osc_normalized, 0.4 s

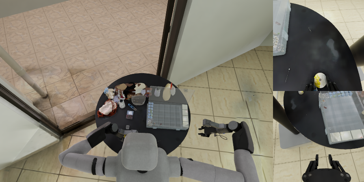R 271 -444 167, 15 54 -83, 97 -26 0, 30. L 241 69 23, -9 -55 -83, -99 17 0, 35. Camera -106 22 1327, 53 1 -85, 1 -100 -1

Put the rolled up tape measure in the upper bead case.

[0.000, 0.000, 0.000, 0.000, 0.000, 0.000, 0.15, -0.006, -0.003, 0.201, 0.000, 0.000, 0.000, 0.21]
